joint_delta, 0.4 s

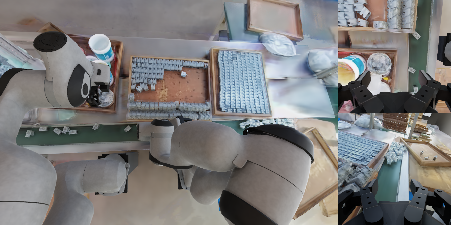R joints 61 -9 -9 -168 -39 95 109, 181 -240 171, 5 -93 -37, -97 -14 21, 58. L joints 0 -41 0 -153 0 112 45, 331 229 315, 0 0 -100, -100 -1 0, 85. Camera 82 0 960, 24 -11 -96, -3 -99 10

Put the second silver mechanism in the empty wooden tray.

R570588564476491656560499
